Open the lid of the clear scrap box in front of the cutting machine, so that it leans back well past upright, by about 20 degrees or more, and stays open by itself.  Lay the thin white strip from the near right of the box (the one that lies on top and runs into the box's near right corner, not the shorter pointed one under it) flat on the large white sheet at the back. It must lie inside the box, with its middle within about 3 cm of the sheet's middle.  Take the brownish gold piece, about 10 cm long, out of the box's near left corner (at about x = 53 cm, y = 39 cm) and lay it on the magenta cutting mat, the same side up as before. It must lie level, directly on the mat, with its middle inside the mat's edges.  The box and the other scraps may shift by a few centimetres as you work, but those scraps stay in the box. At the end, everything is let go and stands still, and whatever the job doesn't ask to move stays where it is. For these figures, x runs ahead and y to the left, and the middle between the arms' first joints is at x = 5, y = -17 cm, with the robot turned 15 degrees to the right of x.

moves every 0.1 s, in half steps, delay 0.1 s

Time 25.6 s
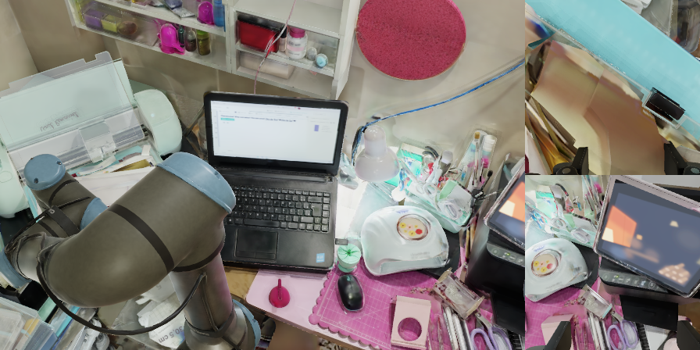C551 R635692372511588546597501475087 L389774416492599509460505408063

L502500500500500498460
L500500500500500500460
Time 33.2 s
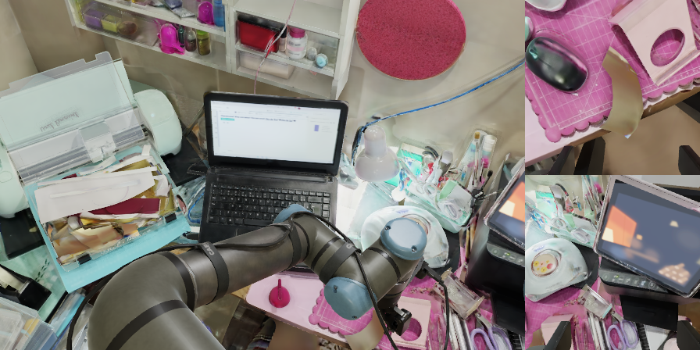C551 R635692372511588546597501475087 L562765364500600499568500427087

hold
hold
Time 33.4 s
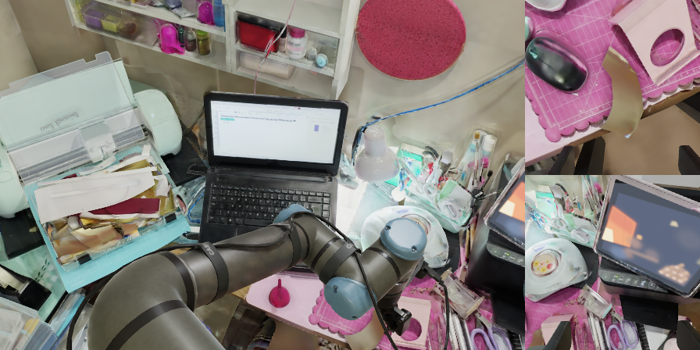C551 R635692372511588546597501475087 L562765364500600499568500427087

hold
hold
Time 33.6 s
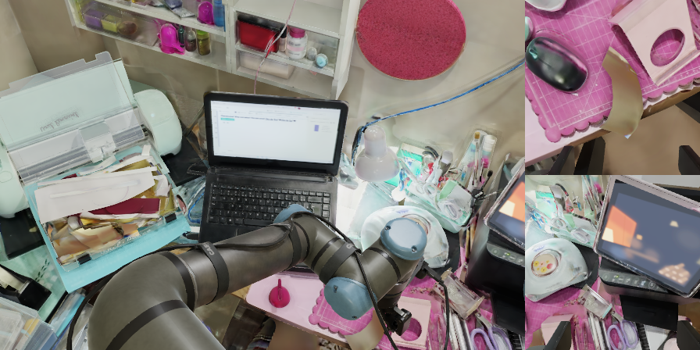C551 R635692372511588546597501475087 L562765364500600499568500427087

hold
hold
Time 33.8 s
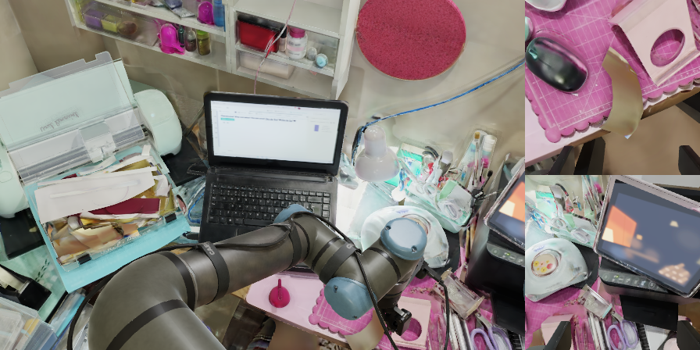C551 R635692372511588546597501475087 L562765364500600499568500427087

hold
hold
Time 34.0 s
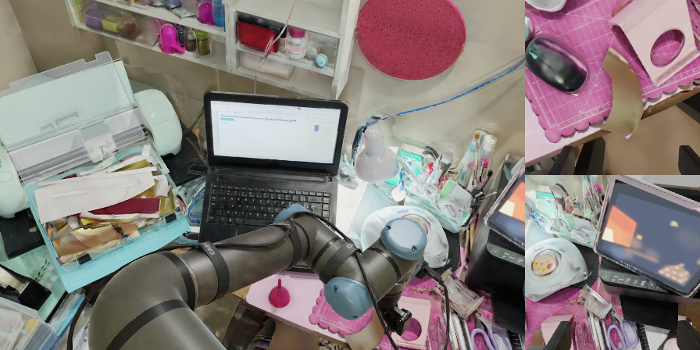C551 R635692372511588546597501475087 L562765364500600500568500427087

hold
hold
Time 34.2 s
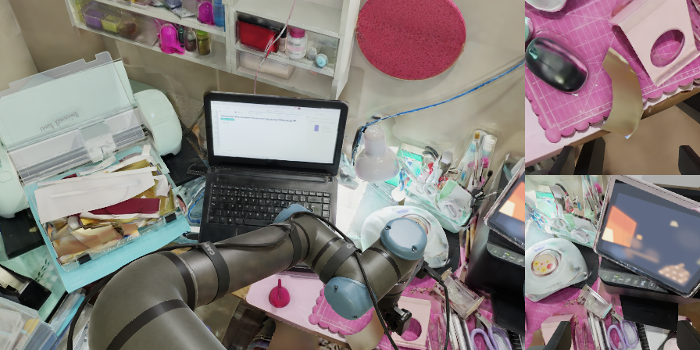C551 R635692372511588546597501475087 L562765364500600500568500427087

hold
hold
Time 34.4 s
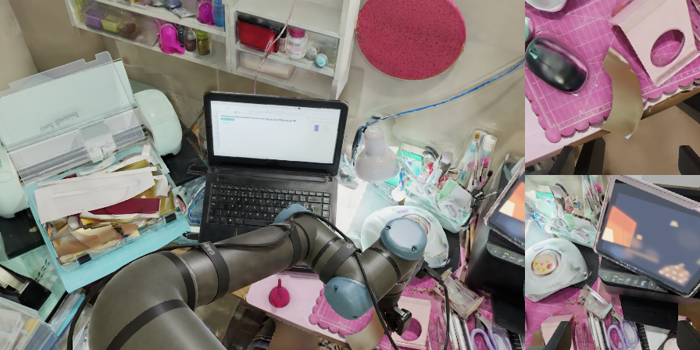C551 R635692372511588546597501475087 L562765364500600500568500427087

done
